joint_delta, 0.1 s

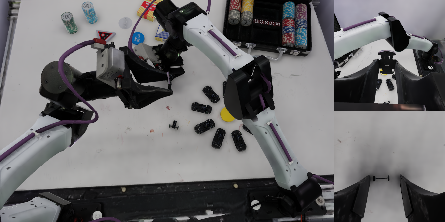R joints 30 155 146 -76 -28 -80, 430 7 18, -17 46 -87, 93 37 2, 59. L joints -27 78 41 55 61 -16, 244 13 294, 2 -99 14, -100 -2 0, 28. Camera -24 28 803, 37 -2 -93, -7 -100 0

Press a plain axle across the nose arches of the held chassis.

R501491499491493500500 L500500500500500500472
